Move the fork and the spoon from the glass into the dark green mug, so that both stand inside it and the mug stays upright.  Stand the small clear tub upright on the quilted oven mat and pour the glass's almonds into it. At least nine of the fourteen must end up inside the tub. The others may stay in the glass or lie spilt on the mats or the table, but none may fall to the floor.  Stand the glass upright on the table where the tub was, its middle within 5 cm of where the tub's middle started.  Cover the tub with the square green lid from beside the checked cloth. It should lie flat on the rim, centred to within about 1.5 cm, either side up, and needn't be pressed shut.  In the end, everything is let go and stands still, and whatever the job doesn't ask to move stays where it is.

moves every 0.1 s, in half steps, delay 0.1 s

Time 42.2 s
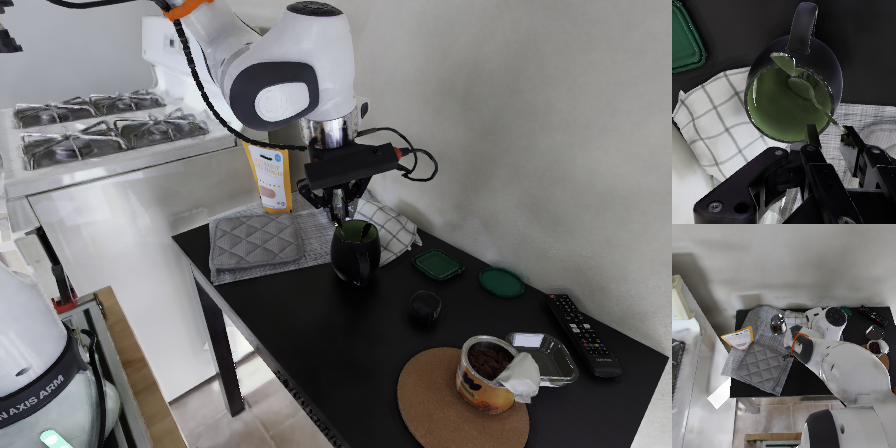C533 R503592397509597524405515474034e426459324

hold
hold
hold
hold
R497470492
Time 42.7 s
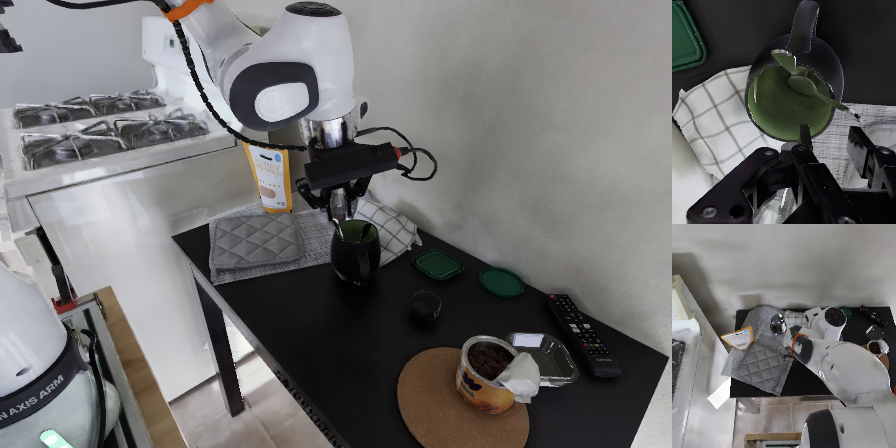C533 R503592398509597524405516474035e425459324

R495442484
R500420474499502503500
R505408464
R542426446495506508500
R575452434492508510500
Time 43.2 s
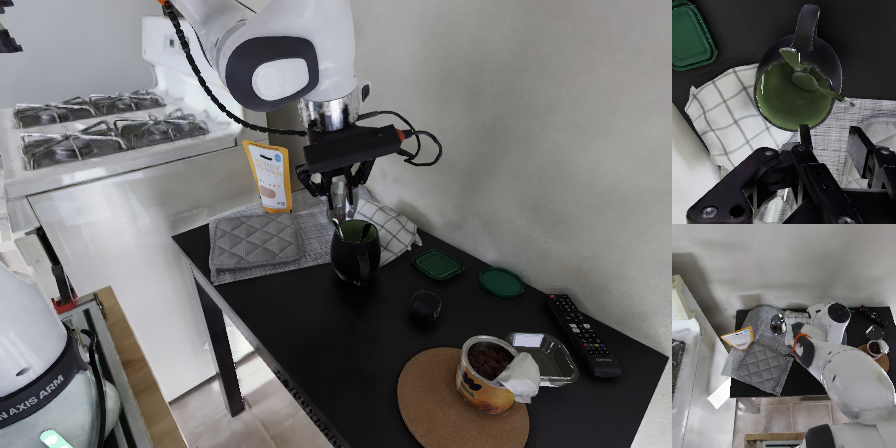C533 R504583395510597524405516475035e421458321

R616478418490512514500
R645498411488514519500
R666512410488514522500
R675522414488514522500
R678534419489512524500
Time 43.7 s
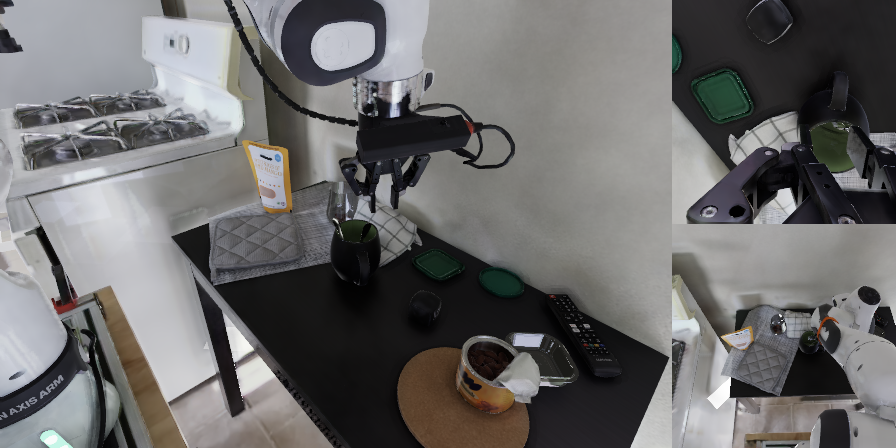C533 R528578377505599516401508485035e430460320

R678542422489510524500
R678552422489510524500
R678560422489508524500
R676568423489508524500
R674576424489508524500
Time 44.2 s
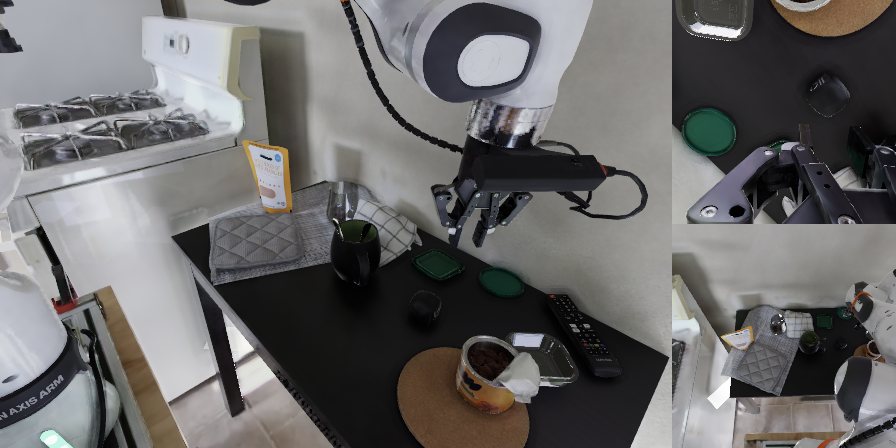C533 R558586360495600508400496495035e456471324

R673582425489508521500
R673586425489508521500
R661586430491508520500
R648580438493508519500
R615558461496506512500
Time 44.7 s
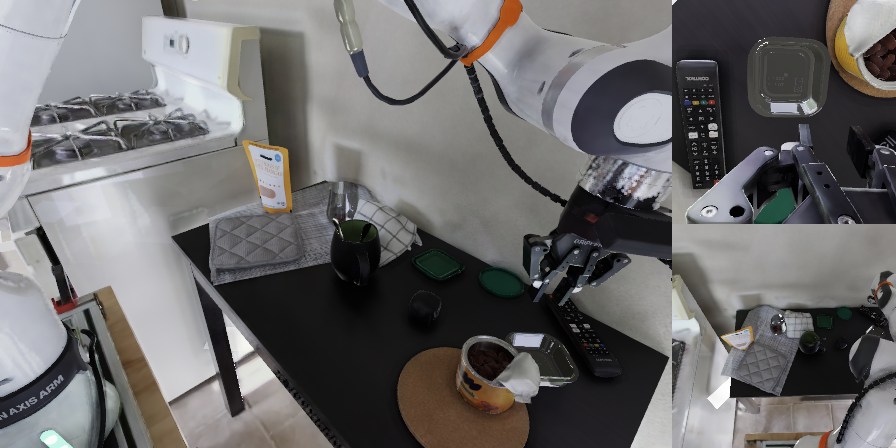C533 R582601344482598502402482504035e480495325

R599548478
R581538490498502501500
R545544496
R522554498
R509544499
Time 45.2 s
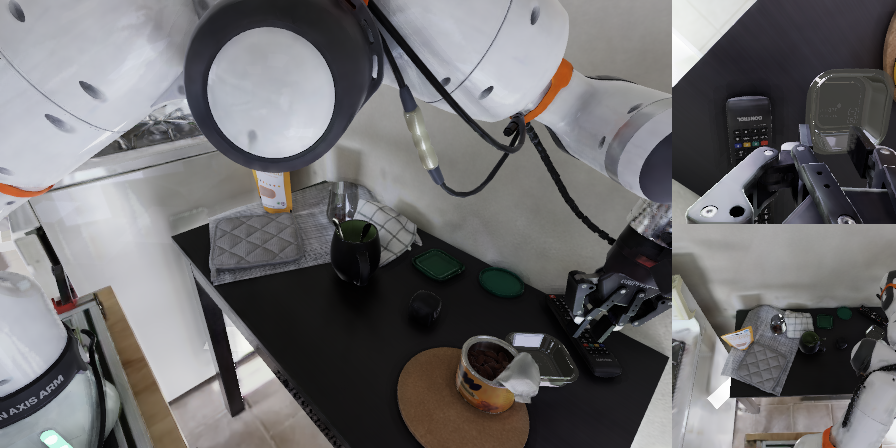C533 R595611341482598500402482506035e491516325

R502524499
R502506499
hold
hold
hold
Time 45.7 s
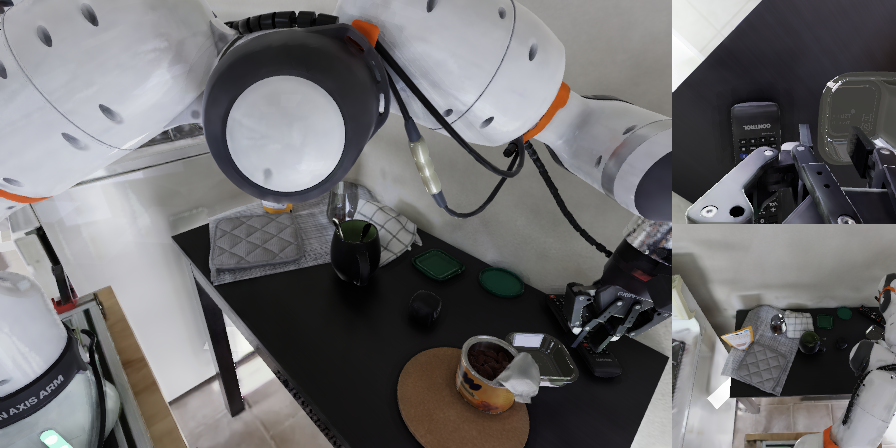C533 R596613341482598500402482506035e492521325

R496502498
R496504498
R497504499
hold
hold
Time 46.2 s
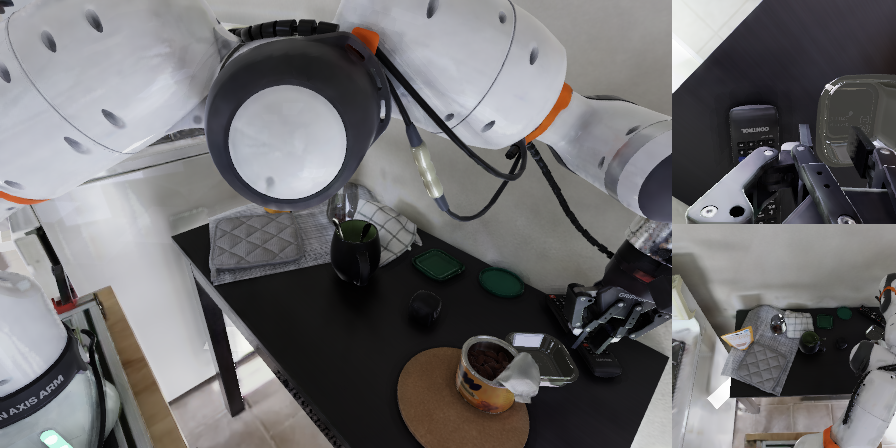C533 R595614340480598500402480507035e492522324

hold
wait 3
R496518505502496499500
R494538506503492501500
R492552505502494499500
R492560505
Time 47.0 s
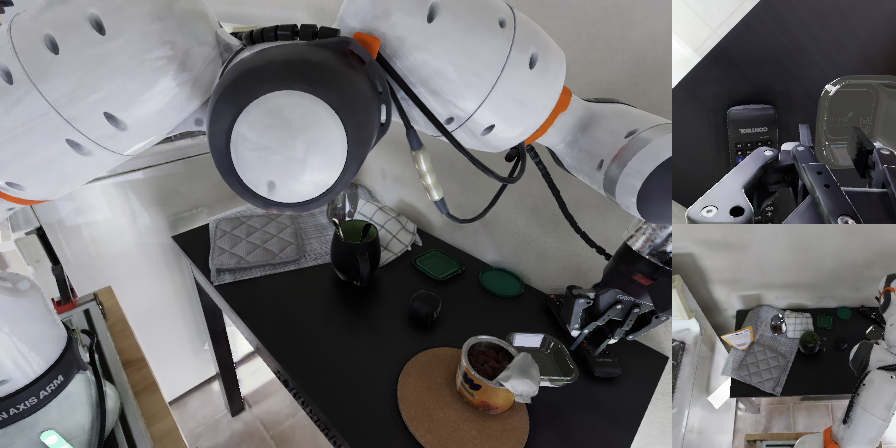C533 R594617341479598500402479504035e492523325

R495556503
R492546503
R497530502
R497516502
R499506503
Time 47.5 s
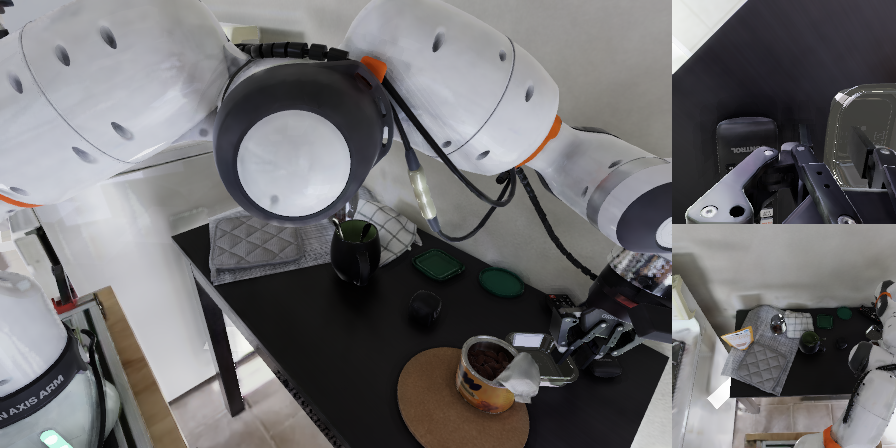C533 R593624341479598500402479504035e493525325

R501504502
hold
hold
hold
R496500500
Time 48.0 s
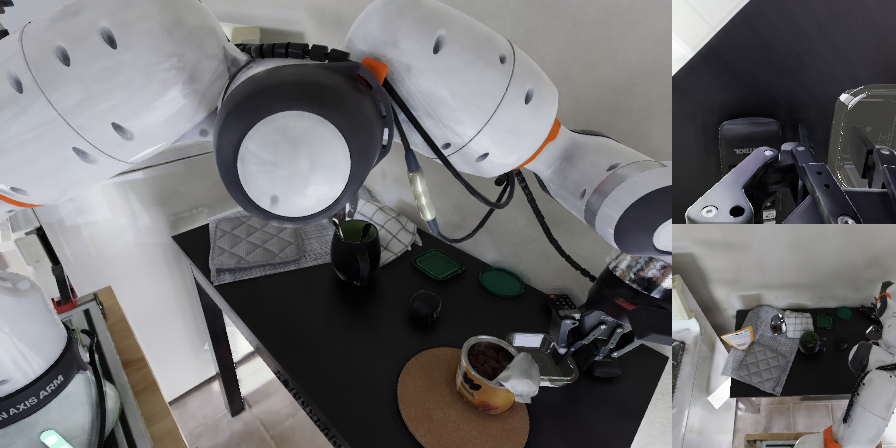C533 R594625341480598501402480504035e493525325

R496496500
R496492500
R496492500
R497494499
hold
